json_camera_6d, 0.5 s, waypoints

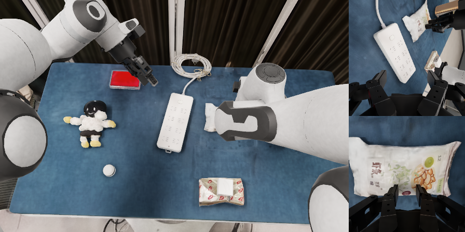R 225 28 870, 0 40 92, 99 10 -4, 32. L -84 -113 799, 57 69 44, 49 14 -86, 70. Camera 855, 1 -40 -91
{"right": {"position": [0.225, 0.028, 0.870], "rotation": [0.106, -0.912, 0.397, 0.994, 0.098, -0.040], "gripper": 0.032}, "left": {"position": [-0.084, -0.113, 0.799], "rotation": [0.659, -0.707, 0.258, 0.488, 0.140, -0.862], "gripper": 0.070}}

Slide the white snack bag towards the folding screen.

{"right": {"position": [0.242, -0.040, 0.903], "rotation": [0.103, -0.911, 0.400, 0.995, 0.095, -0.040], "gripper": 0.032}, "left": {"position": [-0.084, -0.113, 0.799], "rotation": [0.659, -0.707, 0.258, 0.488, 0.141, -0.861], "gripper": 0.070}}
